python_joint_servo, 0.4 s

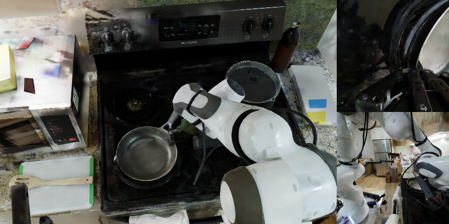R joints -2 11 5 -128 46 134 -44, 537 122 45, 2 53 -85, -25 83 50, 5. Camera -20 233 1068, 55 -10 -83, -16 -99 1
arm.servo_j([-0.037, 0.195, 0.082, -2.242, 0.795, 2.330, -0.773])
arm.gripper.move(0.005)

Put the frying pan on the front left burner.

arm.servo_j([-0.039, 0.190, 0.081, -2.247, 0.814, 2.333, -0.782])
arm.gripper.move(0.028)
